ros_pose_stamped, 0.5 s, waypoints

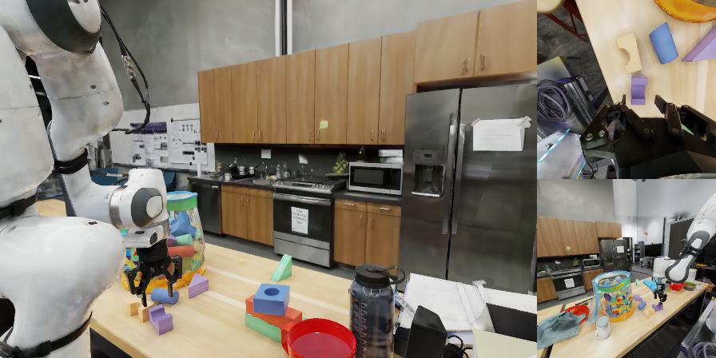R 315 150 79, 1 0 -100, 94 -35 1, 65. Camera -173 -478 490, 86 50 -14, 50 -87 -3
pose: {position: {x: 0.3146, y: 0.1503, z: 0.0793}, orientation: {x: 0.822, y: 0.569, z: 0.003, w: 0.002}}
gripper: {position: 0.0649}

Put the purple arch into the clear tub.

pose: {position: {x: 0.3165, y: 0.1501, z: 0.0170}, orientation: {x: 0.821, y: 0.571, z: 0.001, w: 0.003}}
gripper: {position: 0.0658}
